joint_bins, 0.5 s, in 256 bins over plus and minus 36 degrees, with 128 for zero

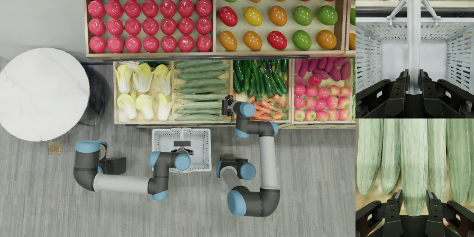R joints -183 -107 114 -114 -77 -93, 440 -358 320, 29 21 -93, 95 1 30, 37. L joints -273 -76 67 -81 -80 -93, 145 -74 395, 18 0 -98, 0 -100 0, 17. Camera 162 -51 1651, 14 0 -99, 0 -100 0

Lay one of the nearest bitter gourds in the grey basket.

103 107 96 215 128 46 0 128 128 128 128 128 128 0
